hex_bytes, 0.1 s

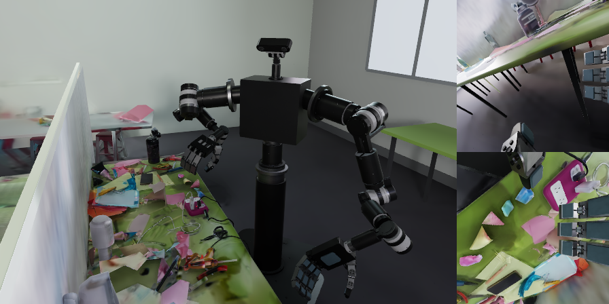R -149 722 1693, -23 95 22, 89 11 44, 59, tips -110 -58 136, -119 -125 136, -95 -145 137, -71 -163 129. L 369 892 989, -12 33 -94, -98 9 16, 114, tips -111 41 144, -161 175 130, -135 196 130, -109 215 122. Base. Camera 878, 0 34 94, 100 0 0

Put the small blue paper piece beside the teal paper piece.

7FE80480C7F88067FA7DD800800800800800800800800800800800800800800800800800800000800800800800800800800800800800800800800800800
